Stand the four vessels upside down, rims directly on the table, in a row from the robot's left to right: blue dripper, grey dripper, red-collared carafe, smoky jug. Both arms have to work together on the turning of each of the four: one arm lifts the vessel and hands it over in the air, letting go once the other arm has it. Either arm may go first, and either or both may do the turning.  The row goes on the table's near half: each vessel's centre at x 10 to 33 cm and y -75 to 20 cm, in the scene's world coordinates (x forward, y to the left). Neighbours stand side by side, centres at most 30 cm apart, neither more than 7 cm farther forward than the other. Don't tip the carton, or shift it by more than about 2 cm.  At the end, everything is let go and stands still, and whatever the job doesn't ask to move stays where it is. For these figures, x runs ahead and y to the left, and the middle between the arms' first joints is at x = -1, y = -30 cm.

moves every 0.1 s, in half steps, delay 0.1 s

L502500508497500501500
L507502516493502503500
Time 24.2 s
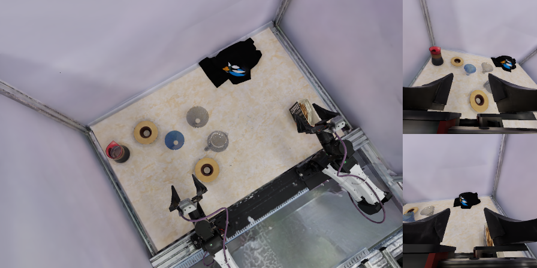C579 R608783327454476586587509549092 L478791256452495587585473545091

L514502534488504504500
L517498545483502509500
L521492559477502514500
L518480567476498521500
L509472555483496520500
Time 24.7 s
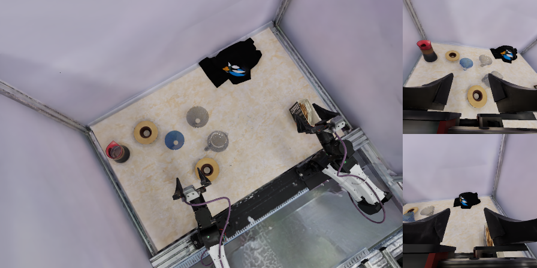C579 R608783327454476586587509549092 L485798267460510591589480541091

L505472557482494522500
L506472560483494520500
L511466560488498521500
L517470564486500520500
L516484566481500519500
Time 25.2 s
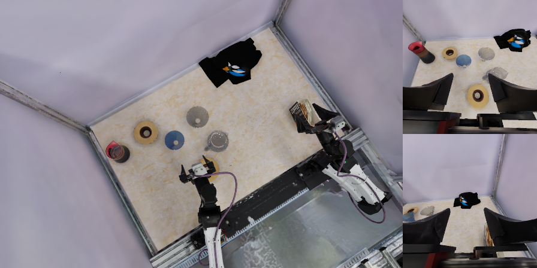C579 R608783327454476586587509549092 L489802279461524589591495541091

L517478564485500517500
L520486568482502517492
L518496567480502518492
L520498563480502518494
L523504567478504517494
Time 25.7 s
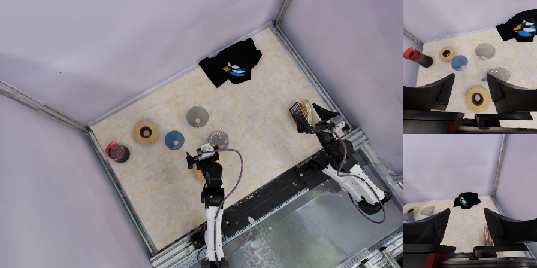C579 R608783327454476586587509549092 L493806292462536585592510537084

L524506566476504516495
L522504564479504515500
L525510567476504516495
L526516565474504517495
L525516564476504516500
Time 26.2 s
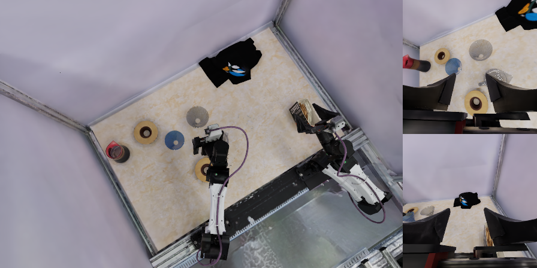C579 R608783327454476586587509549092 L499812306462548579593523530076

L525522564474506517494
L522526560474506517494
L522520557476504516500
L524524557476506516495
L525528555474506517495
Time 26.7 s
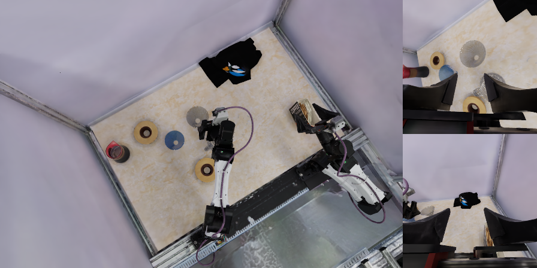C579 R608783327454476586587509549092 L504821319462559571592534521068

L518516544479504515500
L518518539480504514494
L513514529480504514495
L512504526486502512500
L512504523488502512495
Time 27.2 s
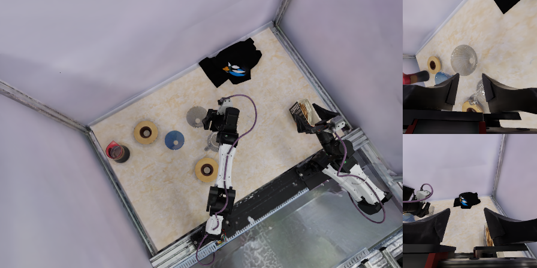C579 R608783327454476586587509549092 L507829329461566564590541513059

L511504516488502512495
L510500518489502510500
L509496517492502509500
L506494513492502509500
L507492509494502510500
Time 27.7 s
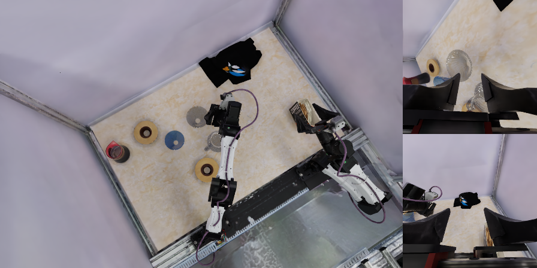C579 R608783327454476586587509549092 L509834333460570560589544508054

L507488509498502508500
L508488507498502508500
L507490509496502507500
L507488511498500508500
L507486509498500508500
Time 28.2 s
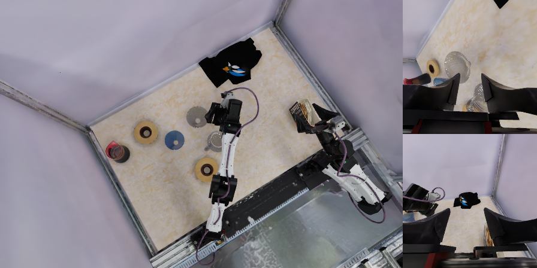C579 R608783327454476586587509549092 L510835335460571558589545506054

L504486500499500506500
L503482499500500507500
L502478501501500505500
L502478501503500507500
L503480502
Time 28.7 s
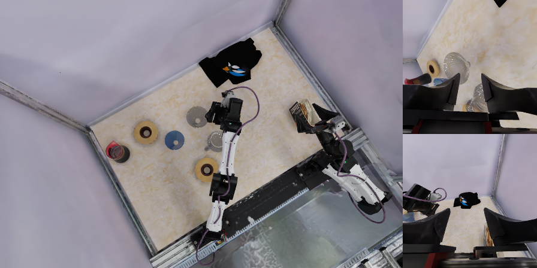C579 R608783327454476586587509549092 L510835335459571557588547505054

L502486501
L500490500
L497492501
L497492501
L499494502
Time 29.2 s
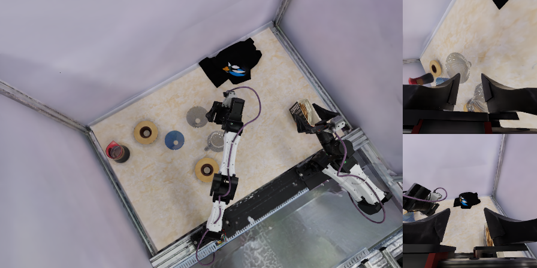C579 R608783327454476586587509549092 L511834335457570557587549505054

L499494502
L499494502
L499494502
L499494502
L499494502
L499494502
L499496502
L499496502
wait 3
L493504500
L490510501
L484522504
L480536507
L473548507
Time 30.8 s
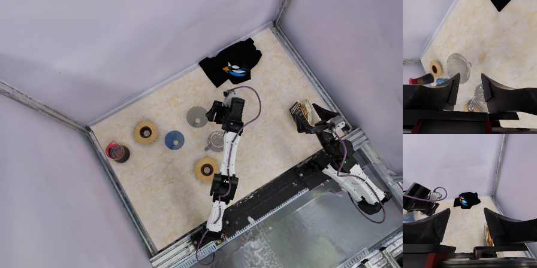C579 R608783327454476586587509549092 L511834336458569558587549505054

L468556506
L474552508
L483550509
L491548507
L493548503495504497500
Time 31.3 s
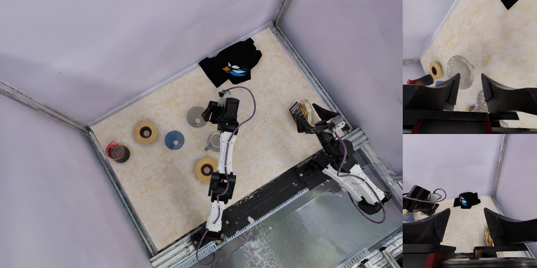C579 R608783327454476586587509549092 L506838338456568559587549507054

L495550501495504497500
L491554499492502498500
R496500500497498501500 L493554496492502498500
R491502499495496501500 L496550495492502498500
R486502496493492503500 L498550496492502498500
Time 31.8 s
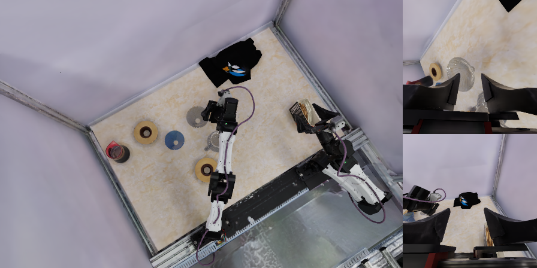C579 R607783327454476586587509549092 L505838339457567560587549507054

R484502495490490505500 L499552495492502498500
R477498491488486509500 L499552495492502498484
R471496490485484510500 L497548493491502499484
R464492486483480513500 L498536496494502499475
R461490484482476515500 L498518499496500500486
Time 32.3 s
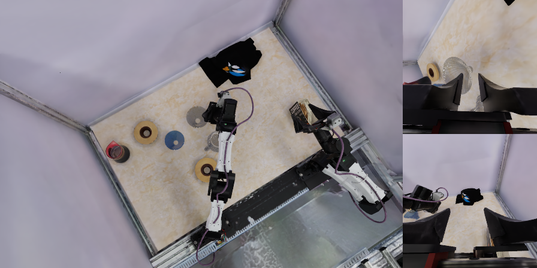C579 R604787328450484585584515552092 L505844338458570558587549505035

R457490481479474515500 L502502501500500500466
R456490480476474516500 L502492504503500499475
R453490481476472516500 L502490504503500499485
R453492481475472518500 L504492500
R456492480475472518500 L504488498
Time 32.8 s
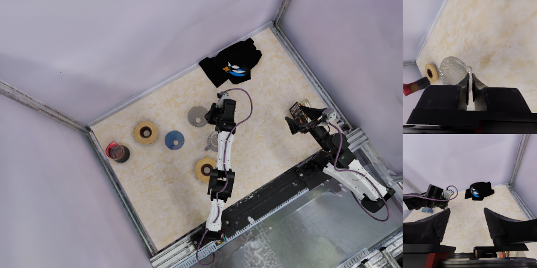C579 R597789327441492580576526559092 L504845338458570557587549504005

R456490480475474518500 L504482498
R456484480477474519500 L505468491
R456482480477474519500 L504454486
R459482480480474518494 L507426476504498493496
R462478482481476519494 L508398467507498488496
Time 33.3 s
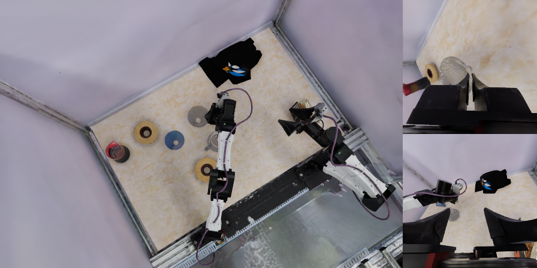C579 R588793325429503571565543563090 L504845337458571557587549504005

R470472484487480518495 L506386466509498485496
R467468485486480520500 L509366470522496476496
R463464485487478522500 L511360469528492465496
R458462484484476523494 L512370468533490457496
R456462483484476523494 L511382467532490451496
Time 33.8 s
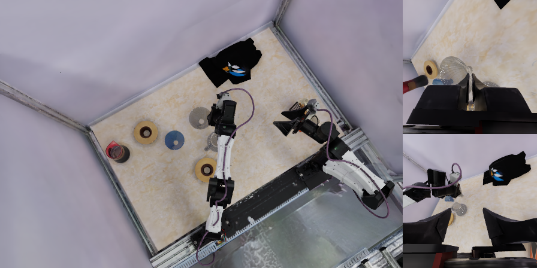C579 R583796324423510563557554562085 L507832333467573560593537506005

R456460483484476523493 L513396466534490448496
R456458483485476526500 L519400472535492446496
R456458483485474526495 L525402473537492445496
R456456483485474526500 L530396478540492445496
R455454485485474526495 L532394482545492445496
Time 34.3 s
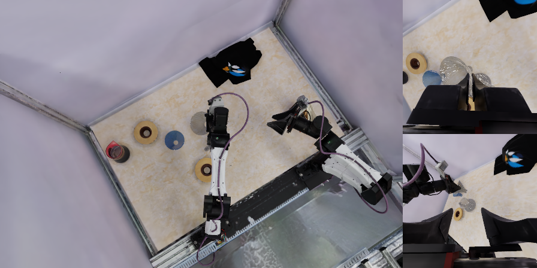C579 R574800322414516549545569557075 L509820325486572568599504517005

R455454485486474527500 L534394483545492445496
R455454485486474527495 L534398483545492445496
R457454486486474527500 L533400485546492443496
R458454484485474526495 L534406483547492444496
R458452484485474526500 L534408483547492444496
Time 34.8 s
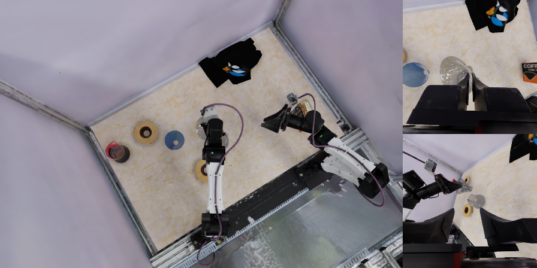C579 R567802321408516536534580550069 L513812319499564577594475522005

R458452484487476525495 L535408484548494443496
R461452484489476526500 L534406486550494444496
R463454485490478524495 L534406486551494442496
R464452483491478523500 L533408485552494445496
R466452482492478521500 L533406485552494445496
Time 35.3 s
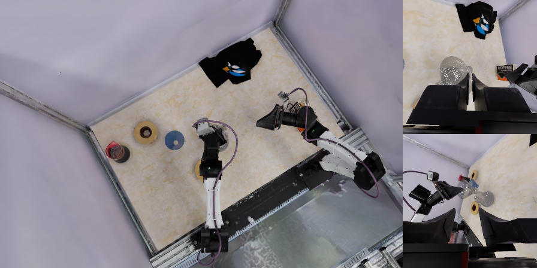C579 R560804320404514524522590538062 L519808312512548587578441522005

R468452483494478522500 L530404485552494445496
R472456485495480520500 L527402486551494449496
R474458485495482520500 L523402488549494453496
R480456486499486518500 L517406494544496466496
R484454488501488517500 L516408496541498471496
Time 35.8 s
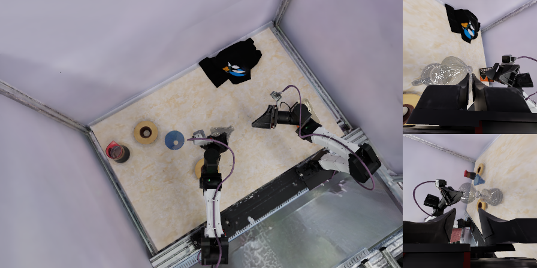C579 R555804319402511515515594531062 L523805308516532593559421517005

R486456489502488515500 L516412493539498474496
R485460491503488514500 L515420490535500477496
R485464491503488514500 L514422488532500477496
R485464491503490514500 L513422489532500477496
R486464492503490514500 L513422487533500480496
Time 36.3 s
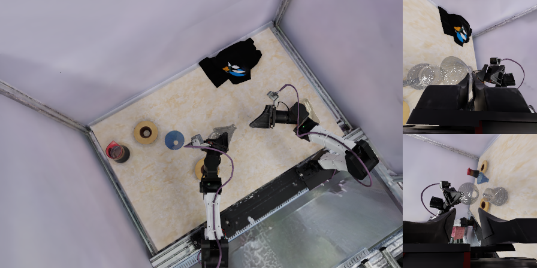C579 R553804318401508511511595528062 L523801307516522596547413512005

R486464492502490513500 L513424487532500482496
R489462491504492512500 L513428489529500487496
R491462492505492510500 L511432493527502490496
R495462492507494511500 L510436495525502494496
R496464495508494510500 L511442493521502496496
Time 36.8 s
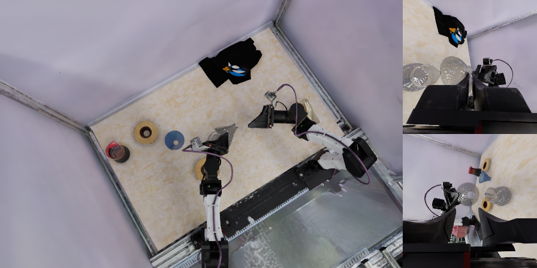C579 R552804318401507508509596526062 L524798306516515598540409508005

R496466495508496510500 L511446493520502498496
R496468495507496509500 L510452495520502498496
R496472495507496509500 L507462497514502499496
R498480496506496506500 L503482499507500500496
R499488497
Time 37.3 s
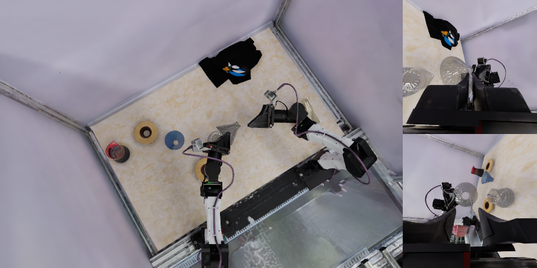C579 R551800317400503507505596529062 L525791306517506598539408499005

R501496498
hold
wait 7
R495502501499500502500
R489502503
R474502505495500504500
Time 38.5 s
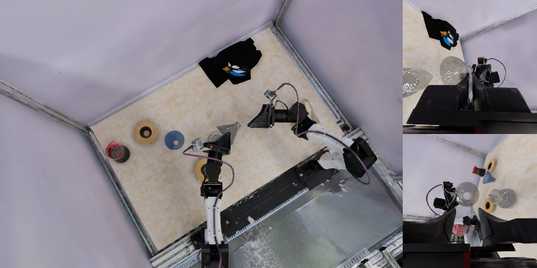C579 R551799317400502506503595530062 L525791305517506598539408498005

R461504507492498505500
R466502510493500503500
R468498511495502504500
R470492510500504504500
R468494511498504503500
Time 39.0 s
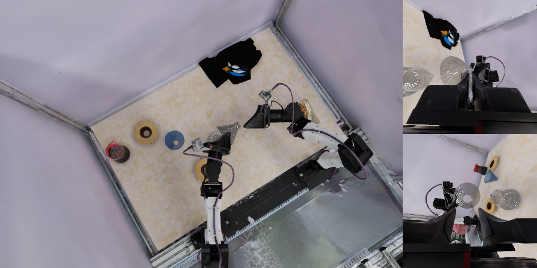C579 R546800316400501502501596528062 L525792305517506598539408499005

R469498512497506501500
R473500514497506501500
R478500513497506501500
R478502513497506501500
R481504512496506500500
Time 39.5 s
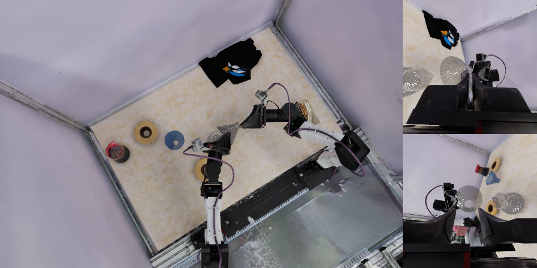C579 R542799316400500502500596529062 L525792305517506598539408499005

R481502512497506501500
R481502512497506501500
R486502512497506501500
R488502512497506501500
R491502511497506501500
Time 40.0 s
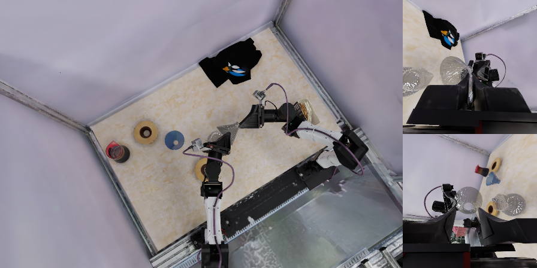C579 R540799316400500502500596529062 L525792305517506598539408499005

R491502511497506501500
R491502511496504500500
R492502509
R496500507497502501460
R498500503500502500460
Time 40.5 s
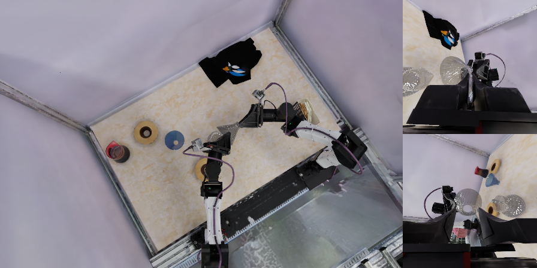C579 R539800318400500504501596527050 L525792305517506598539408499005

R500500500500500500460
R501500498500500500468
R501500498500500500468
R501500498500500500468
hold
